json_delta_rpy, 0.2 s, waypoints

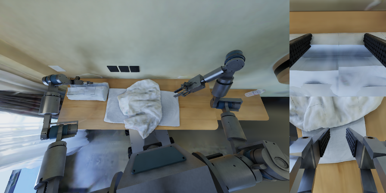R 403 -270 238, 2 42 -91, 90 -41 -17, 32. L 748 508 85, 39 -9 -91, -23 -97 0, 92. Camera 246 20 874, 28 -6 -96, -21 -98 0

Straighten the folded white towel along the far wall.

{"right": {"position": {"x": 0.1, "y": 0.1, "z": -0.1}, "rotation": {"roll": 0.0, "pitch": -0.1, "yaw": -0.1}, "grip": 0.35}, "left": {"position": {"x": 0.2, "y": 0.0, "z": -1.6}, "rotation": {"roll": 0.1, "pitch": -0.2, "yaw": 0.0}, "grip": 1.00}}
